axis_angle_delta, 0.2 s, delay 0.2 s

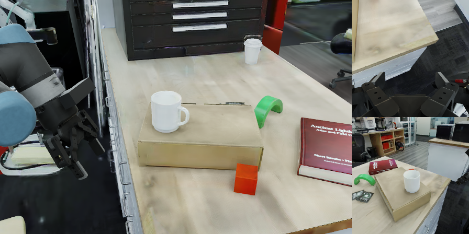R 397 183 134, 34 -36 -87, -56 -82 12, 85. Camera 336 -369 574, 36 77 -53, 91 -42 0

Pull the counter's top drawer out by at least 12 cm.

position: -5.0 7.4 -5.1; rotation: -0.09 -0.95 0.30 13.5
